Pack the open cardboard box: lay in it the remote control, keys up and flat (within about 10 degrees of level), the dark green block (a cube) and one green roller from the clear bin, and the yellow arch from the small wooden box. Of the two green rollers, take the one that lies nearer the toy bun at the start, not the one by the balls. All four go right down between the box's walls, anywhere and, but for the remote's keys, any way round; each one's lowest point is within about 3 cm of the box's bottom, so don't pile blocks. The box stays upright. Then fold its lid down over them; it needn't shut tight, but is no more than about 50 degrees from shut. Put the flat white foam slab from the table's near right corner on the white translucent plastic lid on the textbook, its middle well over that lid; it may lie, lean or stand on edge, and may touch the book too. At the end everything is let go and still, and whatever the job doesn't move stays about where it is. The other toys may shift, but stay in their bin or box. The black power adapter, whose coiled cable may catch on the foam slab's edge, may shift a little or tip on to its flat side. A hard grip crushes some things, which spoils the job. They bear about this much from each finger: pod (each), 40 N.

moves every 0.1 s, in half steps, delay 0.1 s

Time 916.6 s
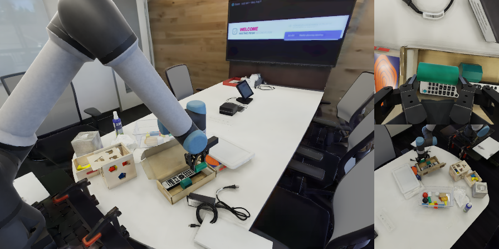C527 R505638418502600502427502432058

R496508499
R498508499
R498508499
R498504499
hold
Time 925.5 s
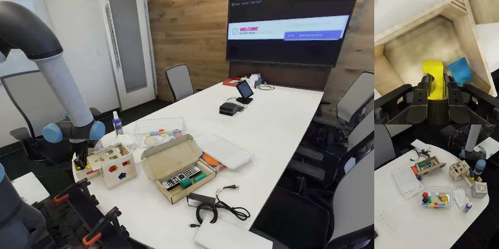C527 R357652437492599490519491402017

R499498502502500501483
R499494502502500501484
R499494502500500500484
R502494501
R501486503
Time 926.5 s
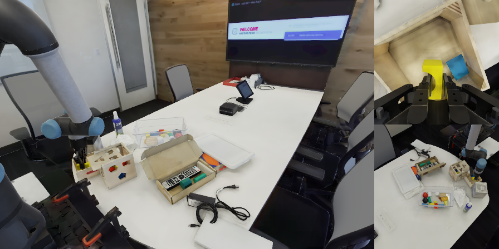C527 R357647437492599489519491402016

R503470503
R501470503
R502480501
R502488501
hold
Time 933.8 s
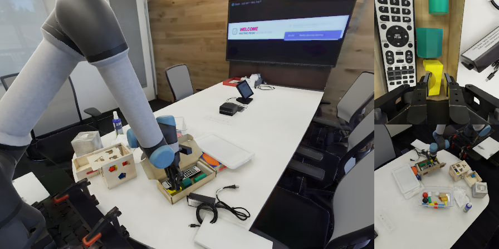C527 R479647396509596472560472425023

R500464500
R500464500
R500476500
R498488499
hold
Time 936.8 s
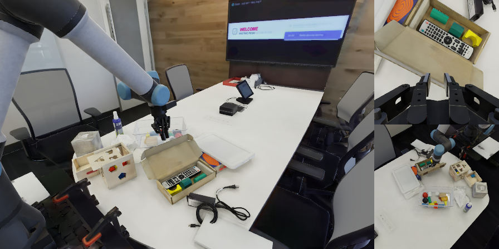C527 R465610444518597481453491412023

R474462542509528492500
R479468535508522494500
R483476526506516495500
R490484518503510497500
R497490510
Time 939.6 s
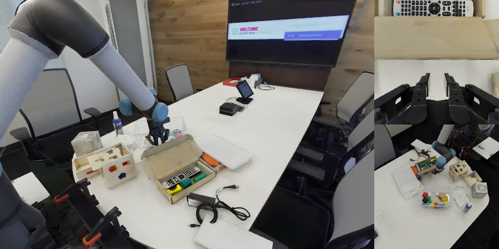C527 R458633449515597479420500440023

R515502479
R519498472
R520492475
R520486477
R522482477
R522480477
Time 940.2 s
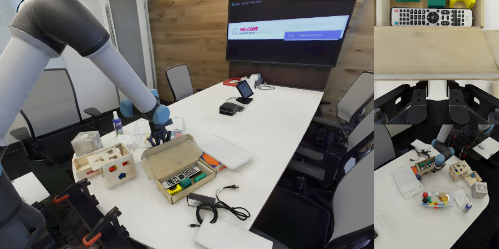C527 R462633443515597479420499440023

R522478477
R522480477
R522480477
R522482476
R522480476
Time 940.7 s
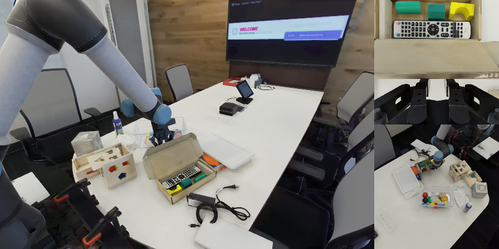C527 R466630438514597479420499440023

R522482476
R522484476
R522486476
R522486476
R522486476
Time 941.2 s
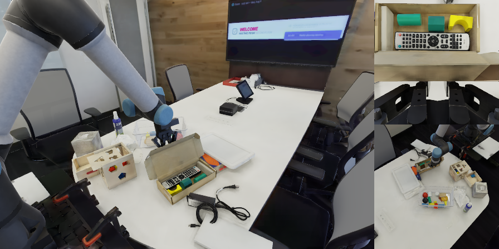C527 R470628432514597479420499440023

R525488474
R525490472
R523492472
R521492473
R523492474
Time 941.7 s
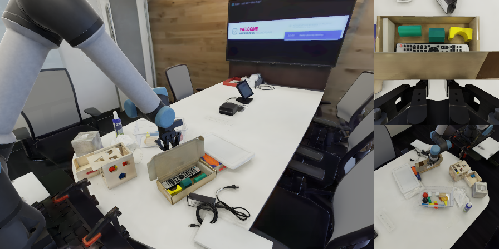C527 R475627426515597479420499440023

R523496474
R523498474
R523500474
R523502474
R523504474
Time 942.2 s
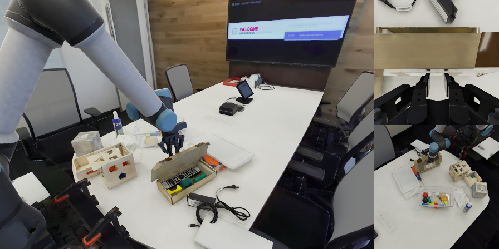C527 R479627421515597479420499440023

R522508476
R520512475
R518516476
R518518476
R517520478
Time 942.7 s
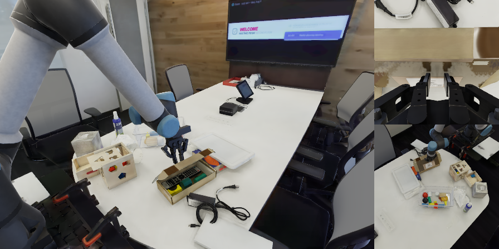C527 R483630416515597480420500440023

R515524478
R513524479
R509518486
R507516490
R507518490
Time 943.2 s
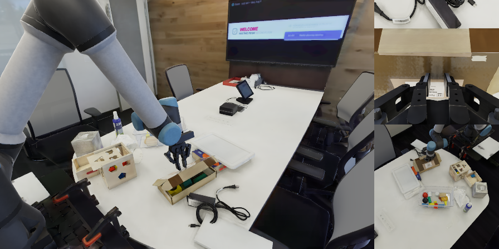C527 R486634412515597480420500440023

R507516490
R507516490
R505516491
R505516491
R504500495498500499521
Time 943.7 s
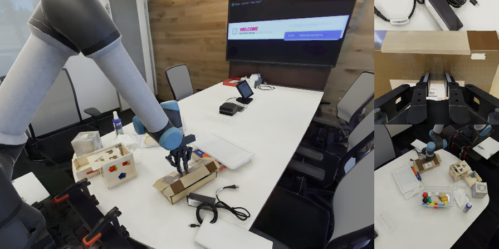C527 R487638411515597480420500440023

R504484495498500499521
R504472495500500500519
R506466495501500498507
R505464497
R505462497
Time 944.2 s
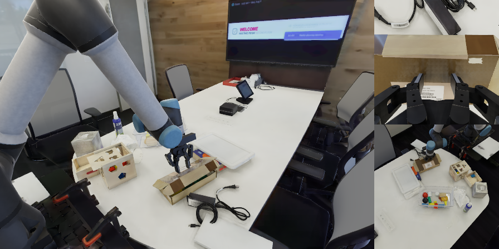C527 R488633410515597479420500440044

R503474497
R503486499
R503496499
R502496501
R502496501
R502496501
R502496501
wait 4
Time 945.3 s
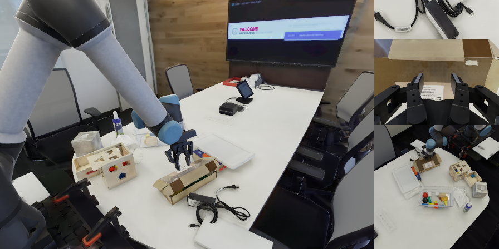C527 R488630409516597479420500440044

R507496492
R522486463501504504500
R544472419501510511500
R560458374501514517500
R565446338502518520500
R562438308504520522500
R549432289507524523500
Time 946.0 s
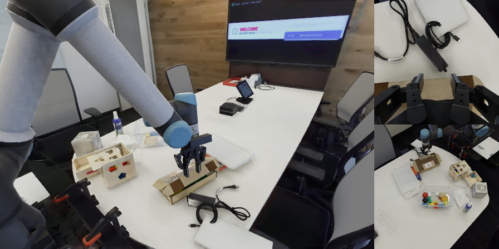C527 R499622386504598479415492447044

R529430279512524523500
R506428280516526522500
R488430291517526518500
R471436311518524516500
R461444337517522512500
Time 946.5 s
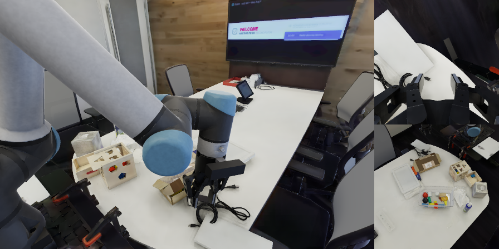C527 R502604333483598492408482464044

R457454369516518509500
R463466405513514506500
R474480442509510505500
R487492475506504502500
R495498496
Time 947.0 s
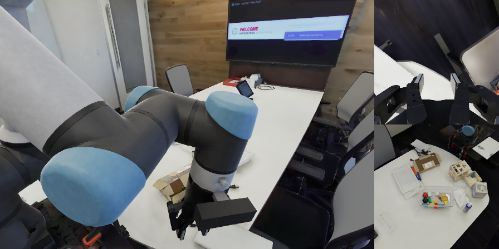C527 R495597313478598502406480472044

R499500502
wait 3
R501506503501502503500
R509516505508508509500
R517532512516518515500
R528550517528528525500
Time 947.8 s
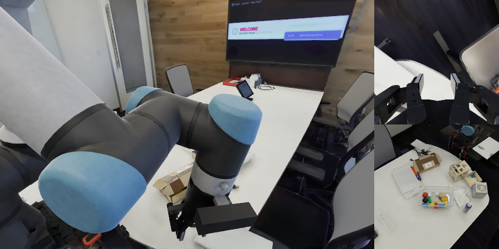C527 R497599314475596508406477475044

R535564521534536532500
R545572524540544540500
R551578526542552547500
R557584526546560554500
R562588522546564560500
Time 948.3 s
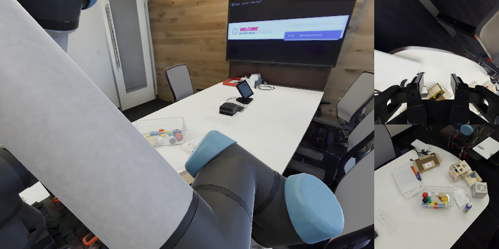C527 R506615320457577547412452497044

R566590516545568564500
R570592509544568568500
R570596503541568569500
R571600495539566571500
R566600489535560570500
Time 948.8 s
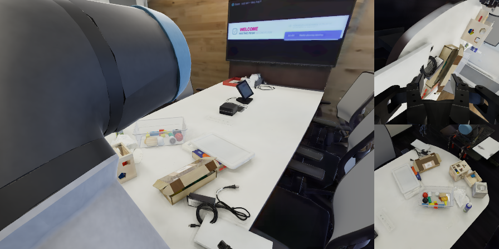C527 R521635322465531588452413511044

R562598484530554566500
R552592483526546558500
R539582483521538548500
R528566486518528537500
R516544490512516523500
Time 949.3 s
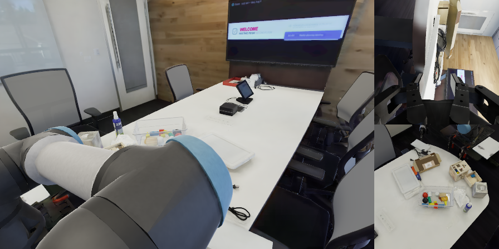C527 R533653319492502600495400502044

R506522495505508512500
R500510500
R498504499
hold
hold
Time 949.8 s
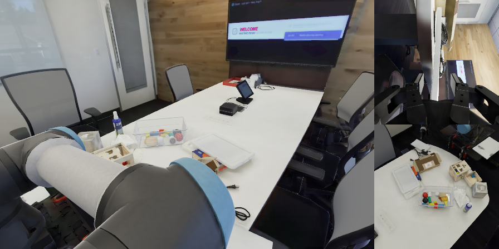C527 R533656318495500600500400500044

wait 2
R499502510
R497502522502500501500
R497502530504500501500
R497500530
R497500530503500503500
R496500532
R496498532503500503500
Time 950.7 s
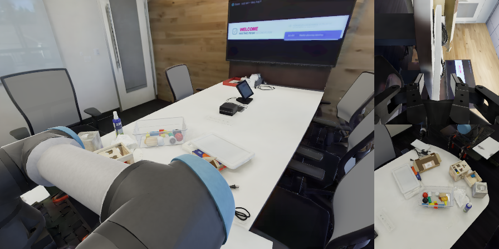C527 R533656324495498600502400498044

R496500532
R498498527
R499500525
R499498516502500501460
R501496509501500498460
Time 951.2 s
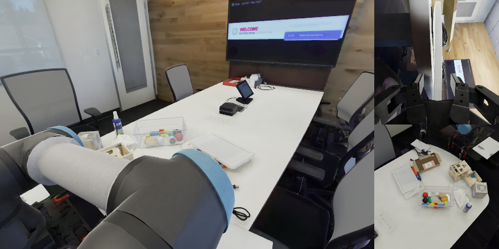C527 R532656329495497600503400497043

R501496503501498498460
R499498502500498500473
R499498502500500500487
R499500504500500500491
R501500503500500500491
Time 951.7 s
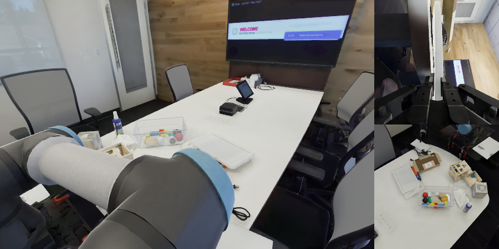C527 R532656330495496600503400496009

R502498501500498500491
R502500488
R505502478
R505502478
R503502482
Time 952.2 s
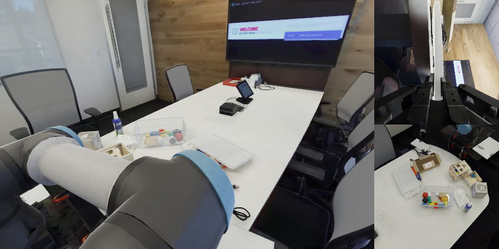C527 R533656327495496600502400496009

R503502482
R505502478
R504504480
R502504480
R503504482
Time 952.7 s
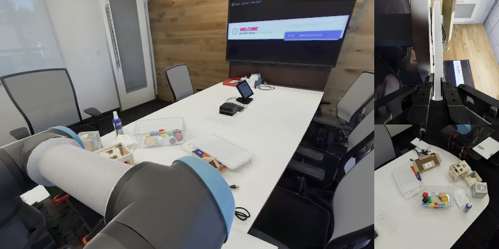C527 R534656324494496600502400497009

R503502484
R502504486
R500504485
R500504485
R502502488
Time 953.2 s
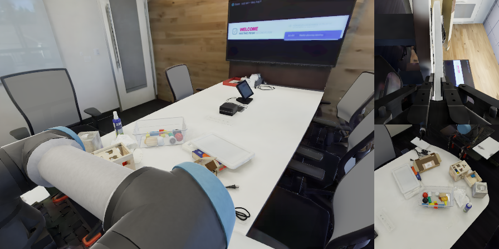C527 R535656321494496600502400497009

R501504490
R500504492
R500504492
R500502492
R500502492
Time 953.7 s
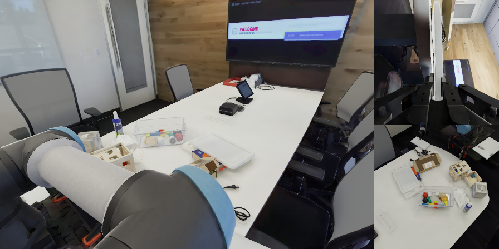C527 R535656319494496600502400497009

R498504493
R500504494
R500504494
R500502492
R499504491
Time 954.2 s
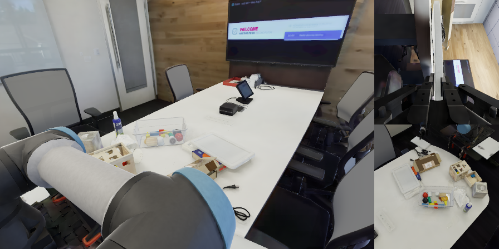C527 R536656318494496600502400497009

R500504492
R500504494
R500502494
R498502493
R500502494
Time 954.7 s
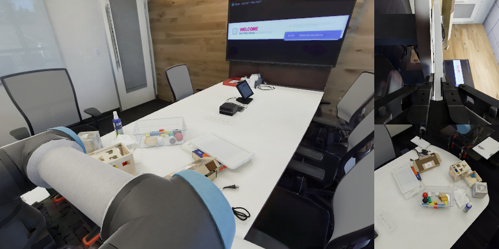C527 R536656316494496600502400497009

R499504496
R499504497
R498504499
hold
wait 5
R501490498
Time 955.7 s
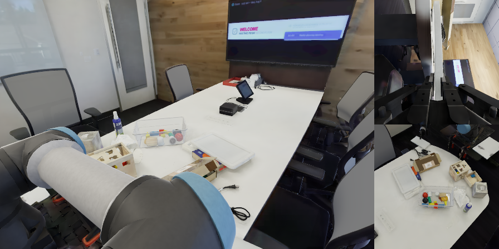C527 R536656316495496600503400496009

R501478498
R501470498
R501466498
R501466496
R503464497
R503464497
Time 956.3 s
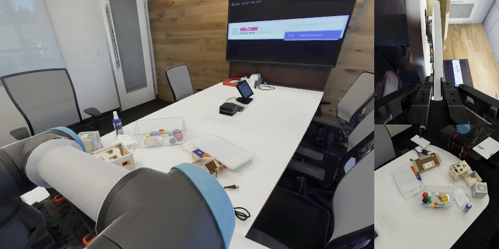C527 R536650316495496600503400496009

R503464499
R501464498
R503464499
R503472499
R503484499
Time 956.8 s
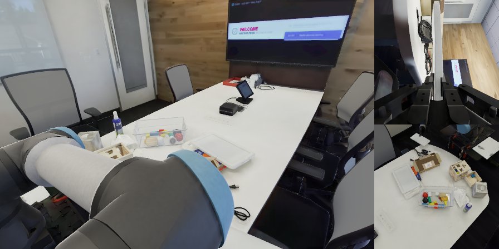C527 R536645315495496600503400496009

R500492500
R500494500
R502494501
R503494499
R503494499
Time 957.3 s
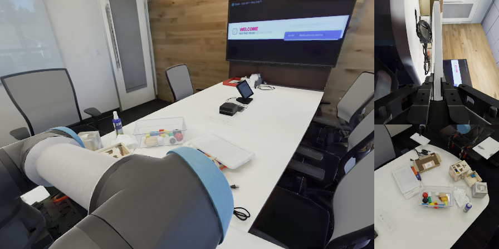C527 R536644315495496600503400496009

R500496500
hold
hold
hold
hold
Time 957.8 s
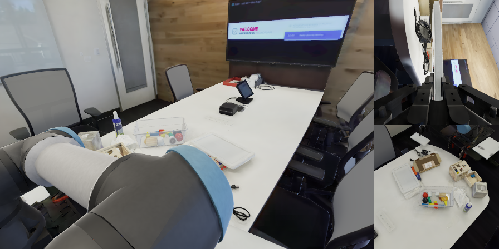C527 R536643315495496600503400496009

R514492529496498501491
R540470607485488500491
R568438712473476498491
R571404803468468494491
R543428719480478496491
R517418727485480493491
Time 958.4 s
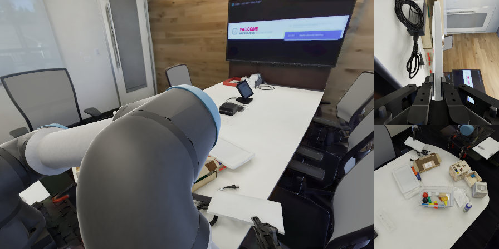C527 R546632352481511597500401512009

R498418715488482492491
R495426691490484493491
R491456610495490496491
R494486538
R497490530
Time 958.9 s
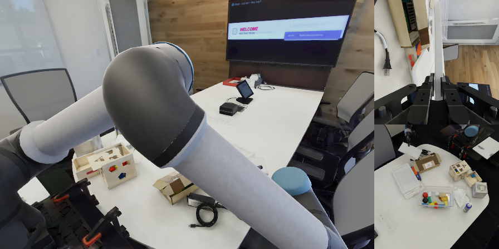C527 R546617390470520593494402519009

hold
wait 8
R509508526
R528524592496494499491
R545540684492488498491
R542548762490482497491
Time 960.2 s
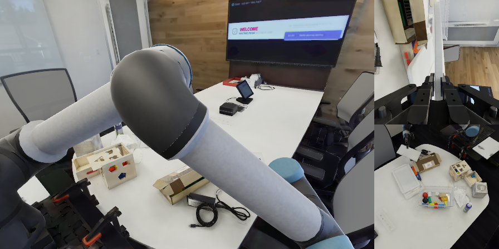C527 R551620404468522592492402521009

R517542794494482498491
R487532772498482499491
R475520693499488502491
R482510591499494502491
R493504523
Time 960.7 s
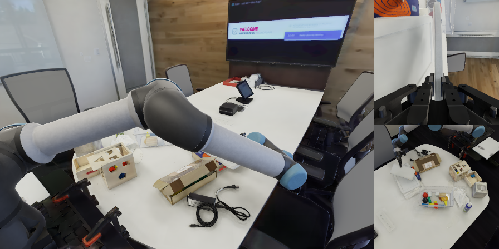C527 R551627455458524587490403522009

hold
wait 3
R500512500
R500522500
R500532500
R501534498
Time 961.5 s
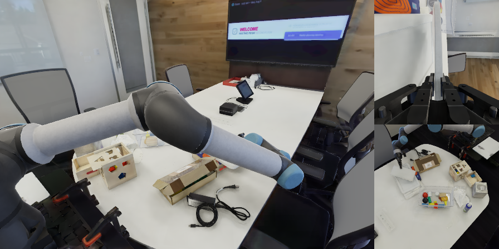C527 R550629455458524587490403522009

R498528506489500495540
R494520513476500488540
R493510517465500483540
R493502515464500482535
R502498501476500488523
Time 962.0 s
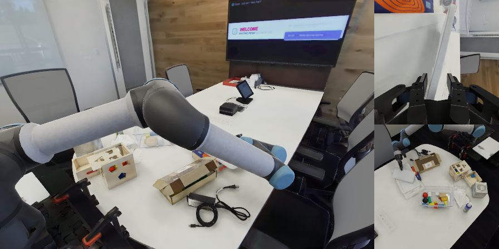C527 R550634456460540583483408536038

R506494487489500495512
R513494477
R514494475
R514494475
R514494475
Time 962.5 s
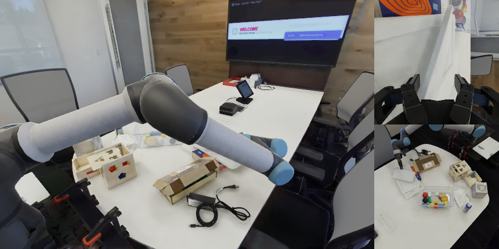C527 R551635453461547579480412543056

R517490474
R517486474
R512486481
R514482483
R515480479
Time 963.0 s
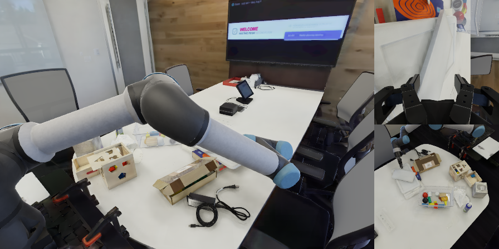C527 R553634449461547579480412543056

R516474476501500498529
R515468478501500498529
R512464483501500498527
R511462485500500500515
R509462486
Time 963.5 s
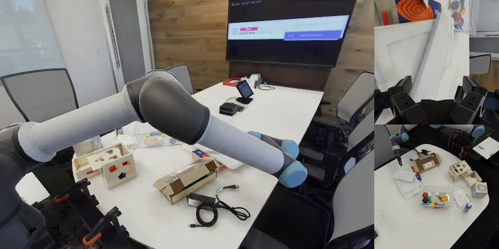C527 R555629444461547579480412542085

R508462488
R507472492
R506482495
R503492499
R503492499
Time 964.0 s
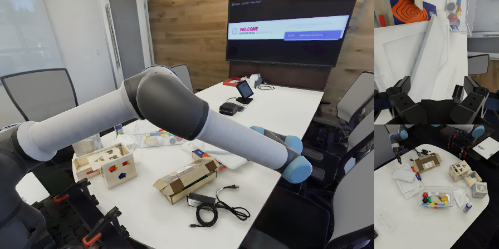C527 R556625443461547579480412542085

R503492499
R503494499
hold
hold
hold
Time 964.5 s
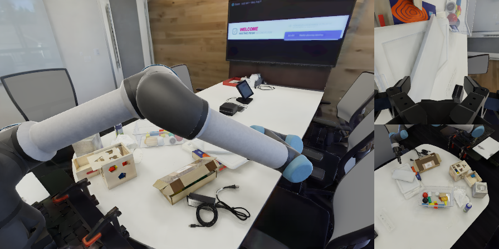C527 R556624443461547579480412542085

hold
hold
hold
hold
hold
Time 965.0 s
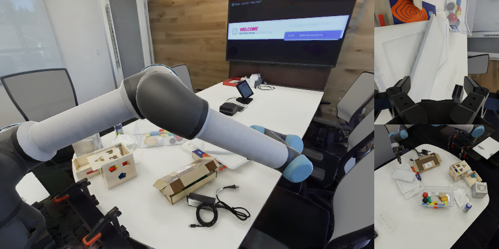C527 R556624443461547579480412542085

hold
hold
hold
hold
hold
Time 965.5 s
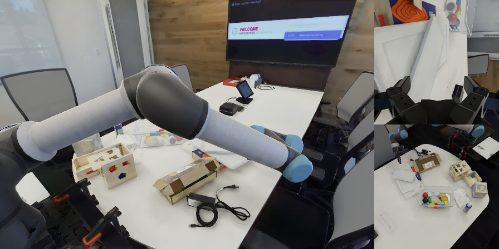C527 R556624443461547579480412542085

done
